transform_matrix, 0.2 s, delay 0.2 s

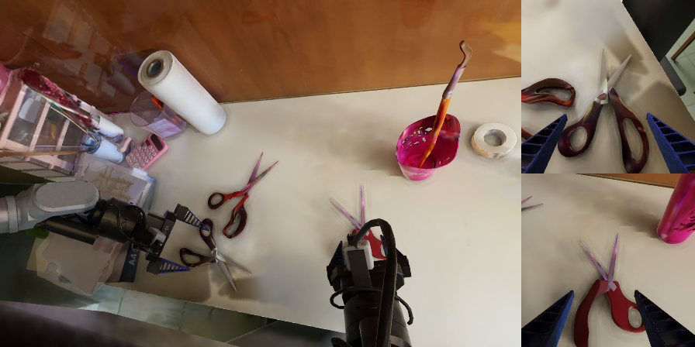R 218 -170 45, 77 19 -62, 24 -97 0, 79. L 166 217 50, -21 -66 -72, -94 33 -2, 103. Camera 155 -209 703, 28 38 -88, 12 -93 -36
right matrix: 0.597 0.241 0.765 0.218 0.149 -0.971 0.189 -0.170 0.788 0.001 -0.615 0.045; gripper: 0.079
left matrix: -0.257 -0.942 -0.214 0.166 -0.677 0.334 -0.656 0.217 0.690 -0.023 -0.724 0.050; gripper: 0.103

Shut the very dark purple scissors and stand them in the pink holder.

right matrix: 0.597 0.241 0.765 0.217 0.150 -0.970 0.189 -0.171 0.788 0.002 -0.616 0.045; gripper: 0.078
left matrix: -0.274 -0.927 -0.257 0.165 -0.677 0.376 -0.633 0.216 0.683 0.001 -0.730 0.046
